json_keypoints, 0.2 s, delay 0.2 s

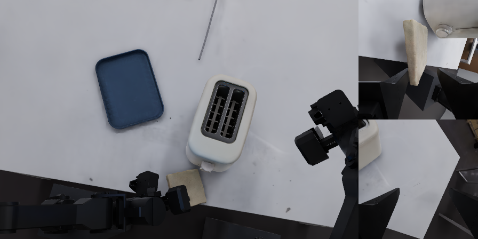R 323 -326 288, 56 -13 -82, 55 -69 48, 85. L 97 -35 64, 30 -64 -71, 30 -64 71, 49. Camera 78 -39 917, 27 6 -96, 21 -98 0
{"right": {"points": [256.7, -310.4, 386.9, 294.7, -290.0, 263.3, 351.9, -362.1, 313.3]}, "left": {"points": [60.2, 41.7, 149.1, 106.9, -57.1, 88.8, 86.2, -13.2, 40.1]}}

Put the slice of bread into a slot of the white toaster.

{"right": {"points": [256.6, -310.5, 387.0, 294.6, -289.7, 263.2, 352.0, -362.6, 313.8]}, "left": {"points": [59.7, 40.4, 154.3, 102.9, -51.2, 85.9, 89.1, -21.6, 53.2]}}
